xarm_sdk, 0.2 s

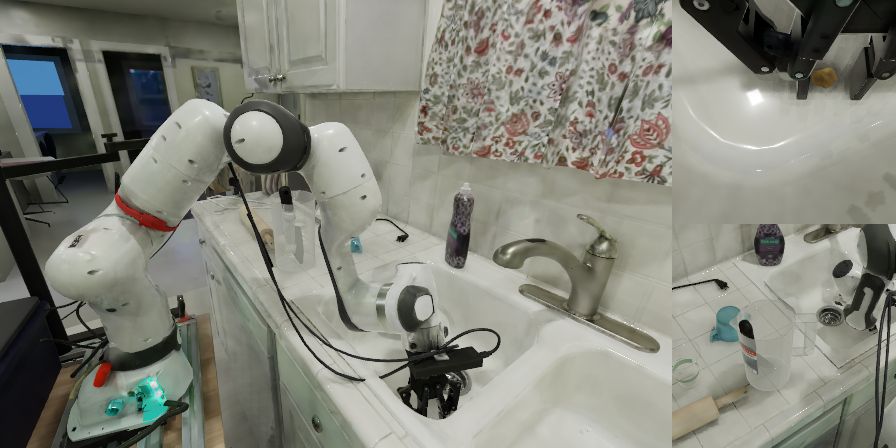R 506 -312 15, -10 -46 -88, 96 -29 5, 36. Camera 123 -612 658, 41 83 -38, 89 -45 0
arm.set_servo_cartesian([505.7, -312.4, 14.7, 177.0, 27.8, 71.6])
arm.set_gripper_position(342)

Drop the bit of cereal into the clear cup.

arm.set_servo_cartesian([503.8, -311.6, 16.2, 177.1, 27.8, 71.6])
arm.set_gripper_position(338)
